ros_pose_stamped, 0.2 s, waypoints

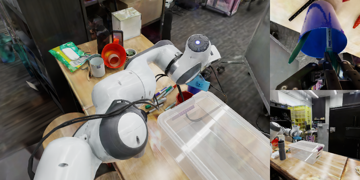R 799 426 111, 47 24 -85, -46 89 0, 12. Camera 159 -11 772, 38 57 -73, 83 -55 0
pose: {position: {x: 0.7991, y: 0.4260, z: 0.1109}, orientation: {x: -0.230, y: 0.933, z: 0.065, w: 0.267}}
gripper: {position: 0.0118}

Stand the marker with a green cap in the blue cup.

pose: {position: {x: 0.8017, y: 0.4223, z: 0.1134}, orientation: {x: -0.224, y: 0.933, z: 0.069, w: 0.274}}
gripper: {position: 0.0000}
